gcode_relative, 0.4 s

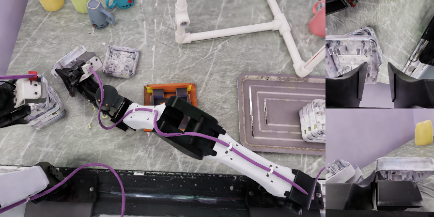R 332 336 93, 58 76 30, 81 -49 -33, 2. L 188 390 125, 11 -35 -93, -96 -27 -1, 46. Camera -2 7 706, 34 3 -94, 3 -100 -2

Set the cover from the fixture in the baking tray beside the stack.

T1 G91 G1 X-2.0 Y-11.8 Z20.5 A-13.8 B-2.3 C1.7 S0.0
T2 G91 G1 X0.0 Y0.0 Z0.0 A0.0 B0.0 C0.0 S46.1
